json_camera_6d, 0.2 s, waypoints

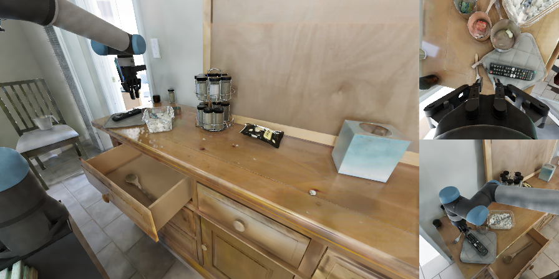R -421 -249 956, 3 87 49, -32 47 -82, 28. Camera 337, -2 -88 -48
{"arm": {"position": [-0.421, -0.249, 0.956], "rotation": [0.947, 0.135, -0.293, -0.321, 0.469, -0.822], "gripper": 0.028}}

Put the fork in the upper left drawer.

{"arm": {"position": [-0.415, -0.250, 1.003], "rotation": [0.958, 0.119, -0.263, -0.288, 0.462, -0.839], "gripper": 0.028}}
